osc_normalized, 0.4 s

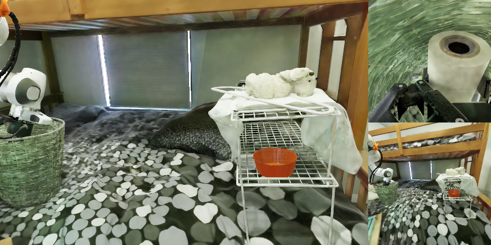R 131 536 158, -40 -11 -91, -17 98 -5, 61. Camera 208 -476 541, 52 80 -30, 83 -55 -5

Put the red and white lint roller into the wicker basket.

[-0.004, -0.001, 0.000, 0.003, -0.002, -0.001, 0.53]
